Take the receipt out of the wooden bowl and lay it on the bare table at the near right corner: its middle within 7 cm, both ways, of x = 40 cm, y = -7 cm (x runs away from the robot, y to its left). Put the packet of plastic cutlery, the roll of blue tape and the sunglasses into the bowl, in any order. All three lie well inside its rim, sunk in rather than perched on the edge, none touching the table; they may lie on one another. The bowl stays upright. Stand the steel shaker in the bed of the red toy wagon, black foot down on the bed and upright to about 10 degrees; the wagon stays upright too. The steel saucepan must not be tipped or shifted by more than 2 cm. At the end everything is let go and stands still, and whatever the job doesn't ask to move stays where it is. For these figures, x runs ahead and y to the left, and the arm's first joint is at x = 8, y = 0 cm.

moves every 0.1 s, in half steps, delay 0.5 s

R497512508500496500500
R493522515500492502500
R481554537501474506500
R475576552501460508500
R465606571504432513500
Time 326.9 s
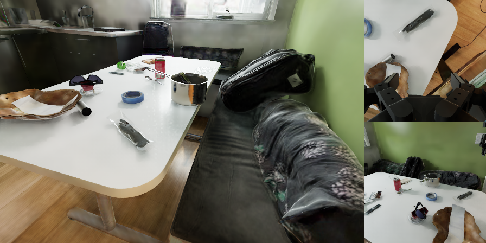C530 R428488357500600498511498401085

R462616579505414515500
R457626584511396518500
R457624584513394519500
R457624582515396519500
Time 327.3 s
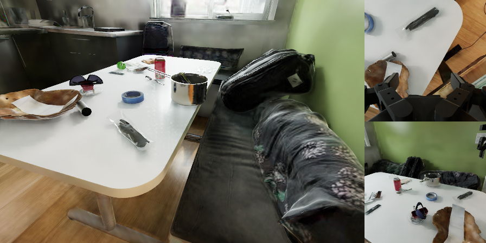C530 R426496363498600498525499403085

R457624582515400517500
R459614574514420513500
R462604566512438510500
R472572544507466507500
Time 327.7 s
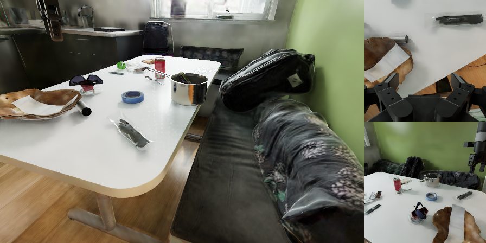C530 R420517378489599501575509434085

R481550529503480505500
R488522510502494502500
R493512503
R496504497
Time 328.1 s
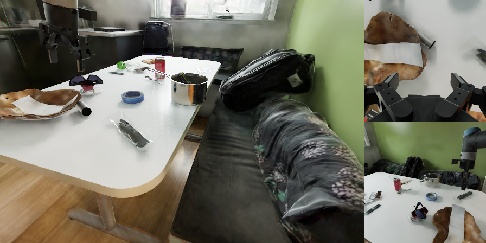C530 R413537392480598502597520483085

R496504497
R496504497
R496504497
hold
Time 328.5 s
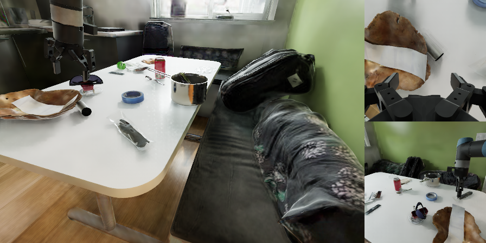C530 R411543396478598502597522492085

hold
hold
hold
R496510499498498500460
R494520501498500500460
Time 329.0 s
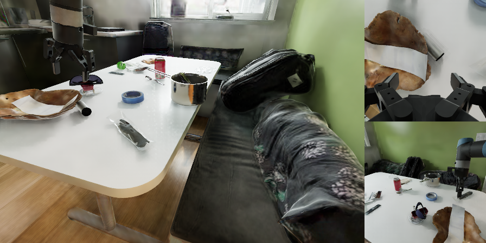C530 R411543396478598502597522492085

R487546502500500500462
R483566503500500500478
R481572503500500500494
R485564504
R490546500
R492532501
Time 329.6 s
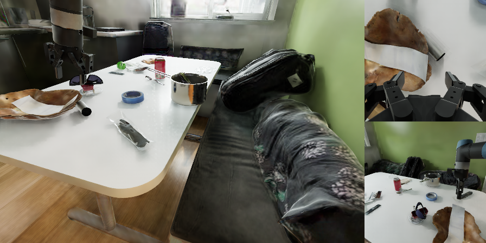C530 R410547396478598502597522492051

R496514499
R498506500
R500502500
hold
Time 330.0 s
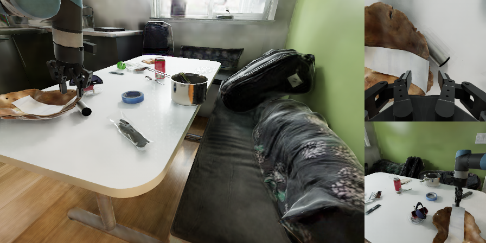C530 R407558396478598502597522492045

hold
R500502500
R500500500500500500460
R500500500500500500460
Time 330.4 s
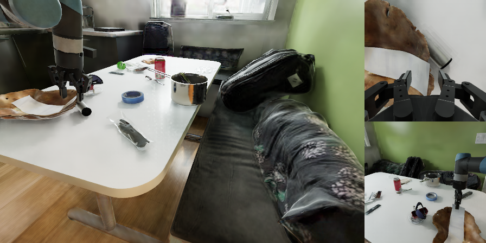C530 R407561396478598502597522492045

R500496500500500500460
R502496502500500500473
R502496500500500500488
R502496502
R501482496
R503466494
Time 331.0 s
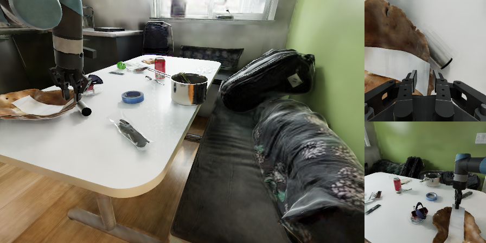C530 R407561396478598502597522492012

R505424485
R508392477501500496497
R512358468500502490497
R514348464498504486497
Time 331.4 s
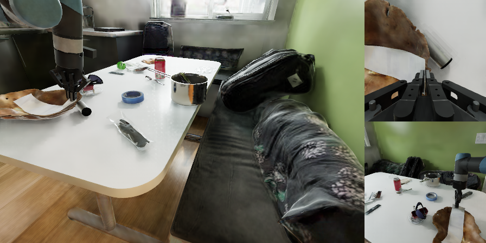C530 R407561396478598501597522492003

R519344450499506482497
R521348439499506480497
R526370409499508480497
R529390389499508482497
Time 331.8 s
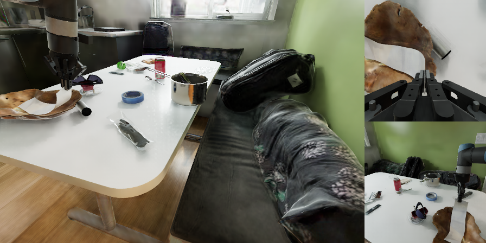C530 R407543392480598501598520492003

R532434374498506486497
R532466376498504487497
R525492405499502492497
R515496436
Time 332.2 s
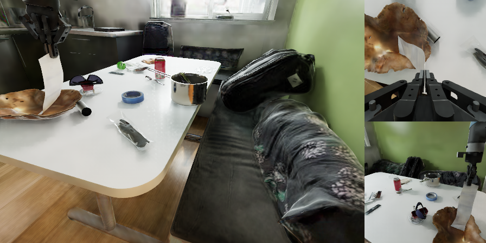C530 R410516381491600500599509488003

R507500471
R502500486
hold
hold
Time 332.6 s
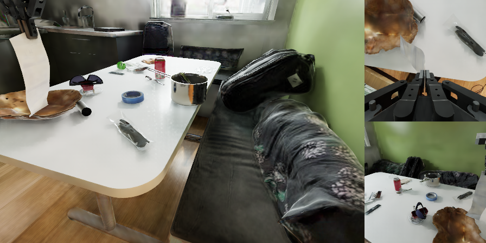C530 R415508362499600500599501485003

hold
hold
hold
hold
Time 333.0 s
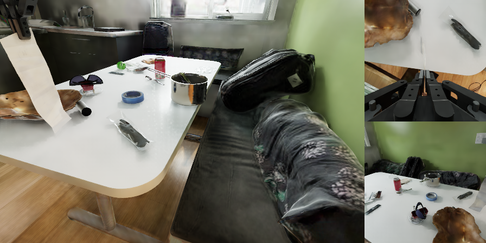C530 R417507356500600500599500485003

hold
hold
hold
hold
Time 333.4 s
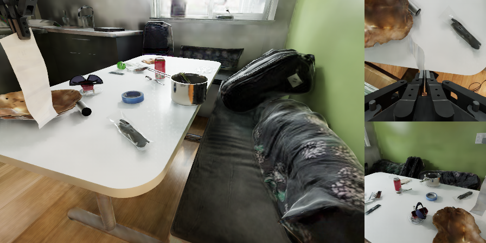C530 R417507356500600500599500484003

hold
hold
hold
hold
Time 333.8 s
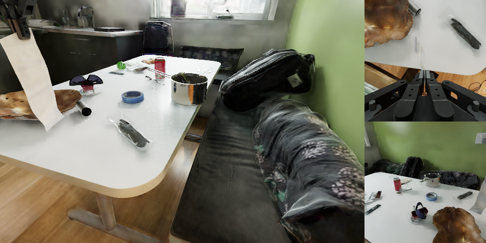C530 R417507356500600500599500484003

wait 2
R507510497
R515520495
R535548488501500504497
R550566482503500509497
R567594475505500515497
R576604473507500517497
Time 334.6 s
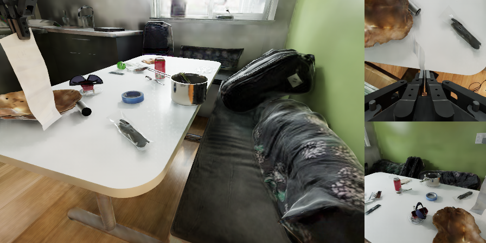C530 R417508356500600500599500484003

R582614470508500522497
R582614470508500522497
R582614470510500524497
R582614470510500524497
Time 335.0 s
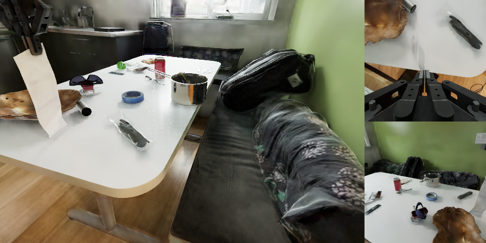C530 R425519352496600502599505485003

R580610469508500522497
R582610470507500517497
R571594476504500511497
R560580480503500509497
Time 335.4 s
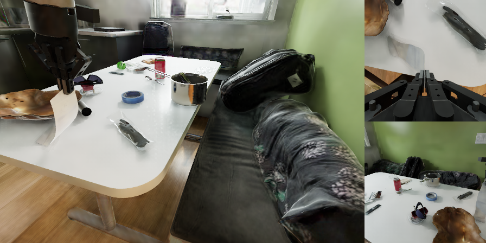C530 R438537347484598506597517485003

R541552487
R530536489
R515514496
R508506499
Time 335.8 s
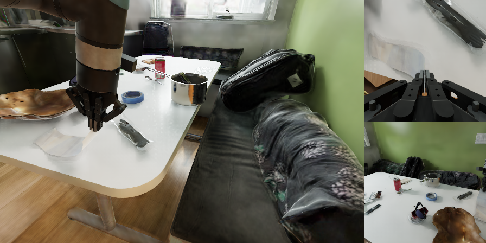C530 R454560341470595512594532486003

R504500501
R504500501
R504500501
hold
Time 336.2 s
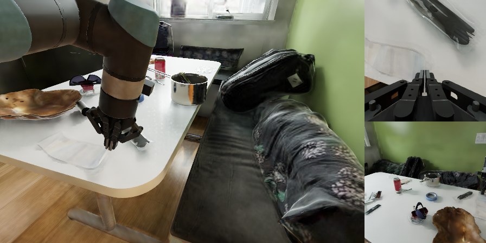C530 R460567339468594512593534486003

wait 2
R502500500500500500537
R502500500500500500537
R506486499500500500536
R509470495500500500523
R519450520504484490528
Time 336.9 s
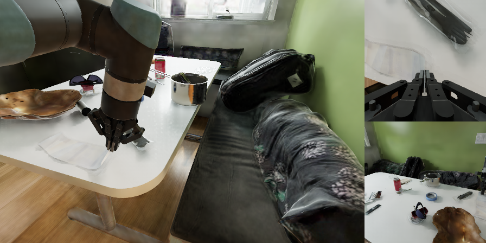C530 R460567339468594512593533486003

R523440545507466483518
R518458580508432467517
R512482595508408457500
R504502604502398456500
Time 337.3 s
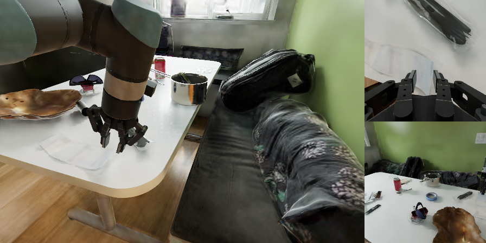C530 R461565339468594512593533486040

R501506600497404461500
R498508579494436475500
R498508559497460483500
R497504528499486496500
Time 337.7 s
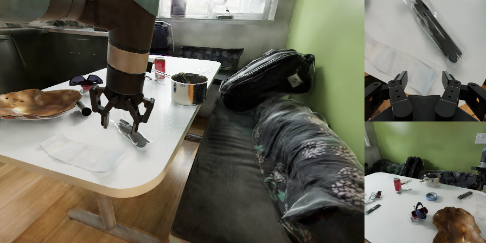C530 R464558351482598507596516523058

R498502512498492498500
hold
hold
hold
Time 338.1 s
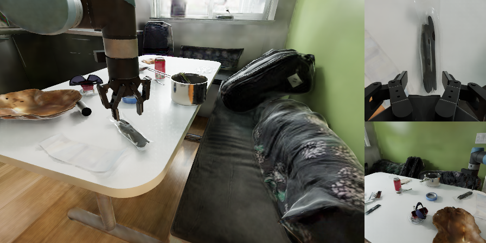C530 R465559366499600501577500563058

hold
R500518500
R500536500
R498570500
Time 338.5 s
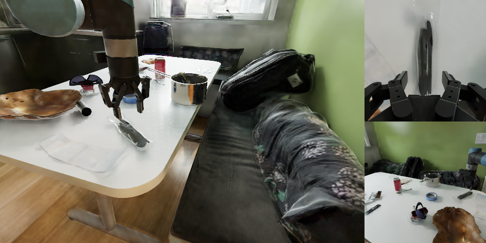C530 R465559368500600500575500566058

R498590500
R496580497
R496556497
R496526497
R498514500
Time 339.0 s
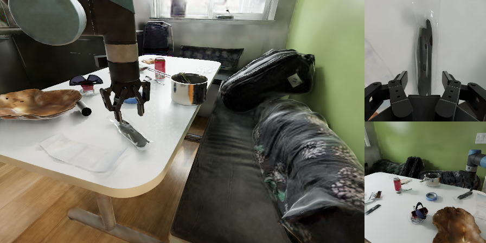C530 R465565368501600500575499566058

hold
hold
hold
hold
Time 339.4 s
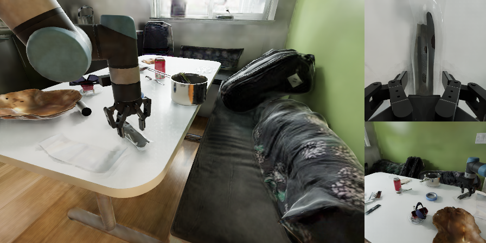C530 R465576368501600500575500566058

R498502498500502500460
R498500498500502500460
R498498500500500500460
R500496500500500500460
R500496500500500500471
R502496500500500500472
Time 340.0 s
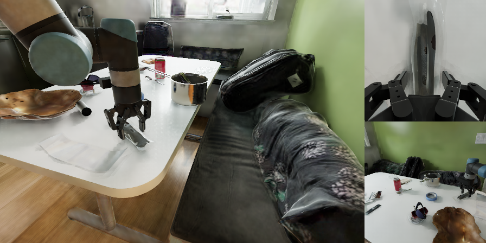C530 R465577368501600500575500566056

R502478500500500500472
R502462500502500500472
R504426501
R504402501
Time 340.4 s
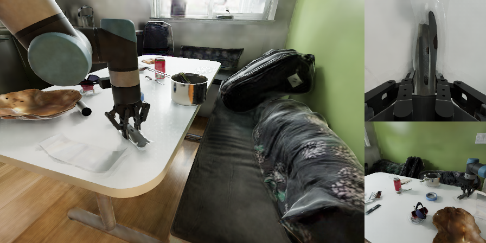C530 R464577368500600500575500566028

R506408501
R504432501
R504468501
R504482501
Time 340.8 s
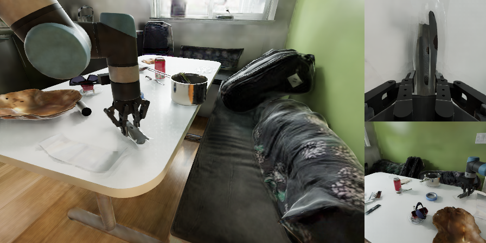C530 R464572367499600500575501566028

R504496501
R504496501
R504496501
R502496500
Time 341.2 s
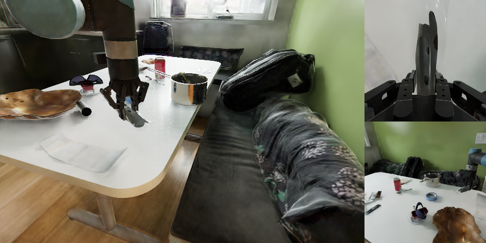C530 R464558368499600500575500566027

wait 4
R487498504498506500490
R474498508498510500490
R438500518498526500490
R410500525498538500490
R378500534498566502490
R366498537495582503490
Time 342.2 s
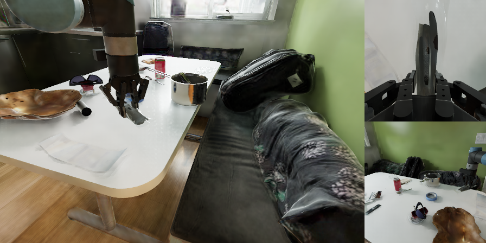C530 R464558368500600500576500565027

R357500538493598503490
R359500538492604501490
R366500535492608501490
R370500534490608500490
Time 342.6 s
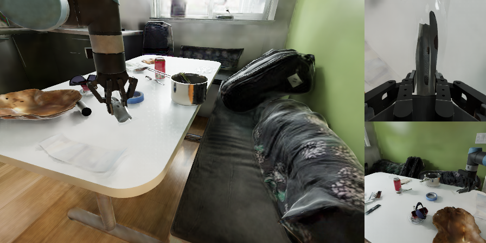C530 R450558372500600499589501545027

R373500533490608500490
R373502533488608498490
R371500532489608496490
R366500534487606496490
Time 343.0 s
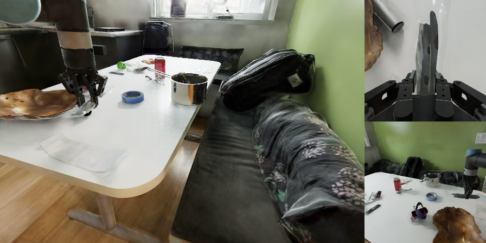C530 R428557378497600496599502490027

R360500536487600496490
R355500538489596496490
R364518537490578496490
R374536533490564496490
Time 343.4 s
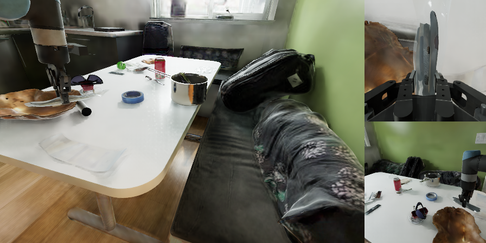C530 R405557384494600493569499428027

R419560520492536499490
R456570511496516499490
R489560502
R492544499
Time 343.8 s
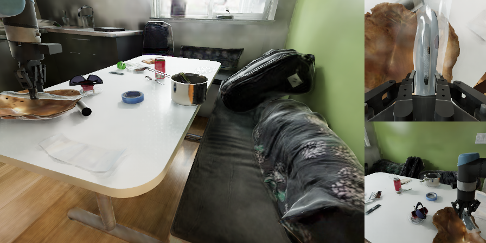C530 R376557392491599490506490401027

R497520495
R497512495
R497504495
R496504497
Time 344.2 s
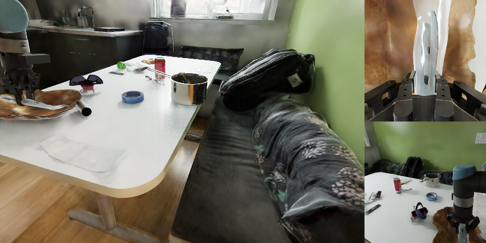C530 R366568396490599489490488401027

R496504497
R498502498
hold
hold
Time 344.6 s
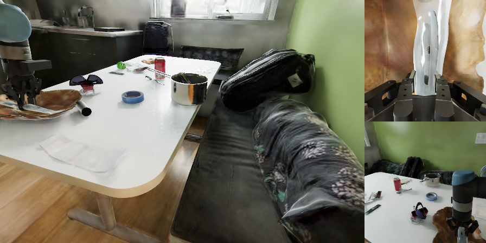C530 R365571395490599488490487401027

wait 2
R500500500500500500517
R500500500500500500517
R500486500500500500517
R502472502500500500510
R513440520502498498500
R521416540502496498500
R540414582507482497528
R553430613509472497528
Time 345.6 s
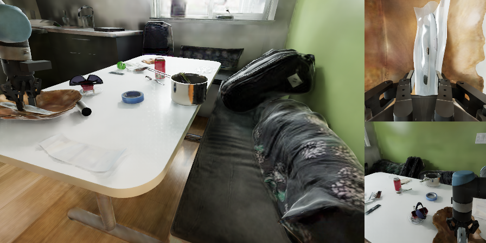C530 R365571395490599488490487401039

R565454637513460496527
R565466639513458496514
R565476639513454494500
R565476639511456494500
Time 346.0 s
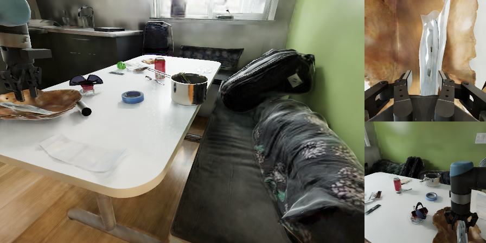C530 R368558401491599489494488401045

R561478626507464493500
R555480615505472495500
R539486580505484497500
R527492553502490498500
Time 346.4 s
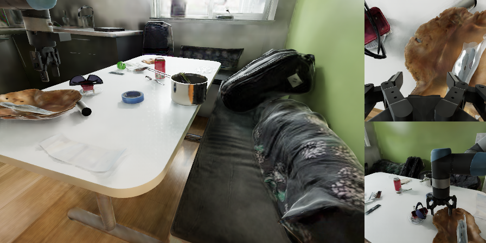C530 R380551427496600495520496402072

R513498520
R508498510
hold
R504498501
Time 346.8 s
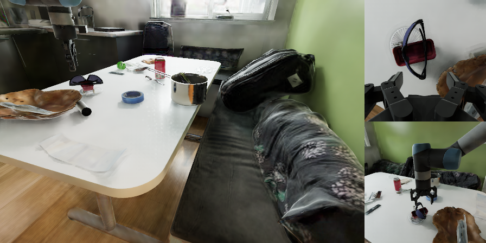C530 R388547446500600499538499407072

R504498503
R504498503
hold
hold
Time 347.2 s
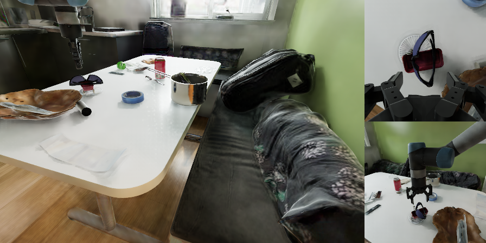C530 R390547450500600499541499409072

hold
R504518503
R505536505
R507570505
R507592505
R504582503
R500558500
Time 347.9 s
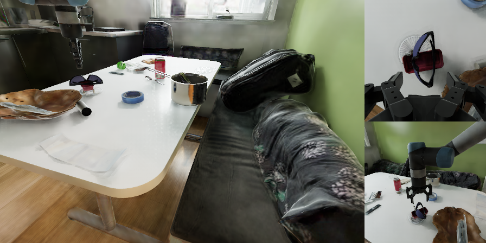C530 R391547451500600499540499409072

R498526498
R499514496
R498504498
R498504498
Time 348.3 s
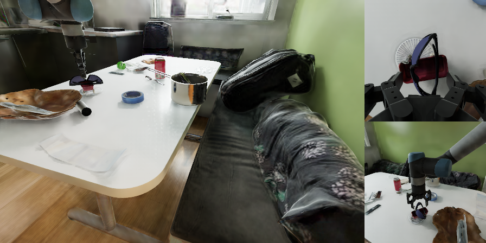C530 R392561452500600500540500409072

hold
hold
R500502500500500500460
R500500500500500500460
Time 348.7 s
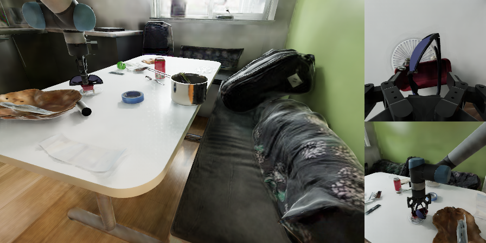C530 R392564452500600499540499409072

R500498498500500500460
R500496500500500500460
R500484500500500500460
R500472500500500500460
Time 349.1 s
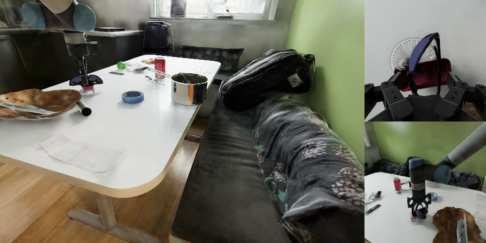C530 R392564452500600499540499409070

R500442500500500500460
R500420502
R501422504
R501442504
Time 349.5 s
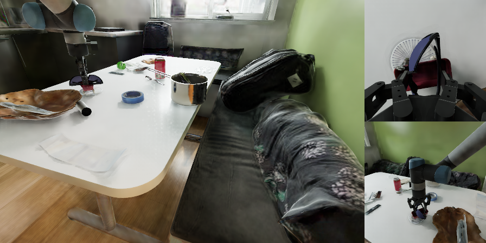C530 R392564452500600499540499409051

R502470502
R500482502
R500492502
R502492502
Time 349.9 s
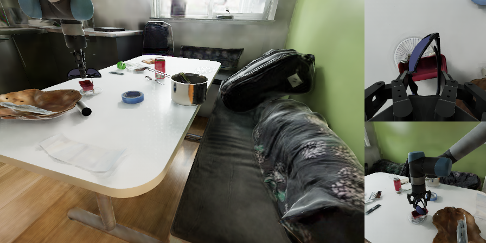C530 R392553451500600499540499409051

R502492502
R502492502
R500494502
R500496502
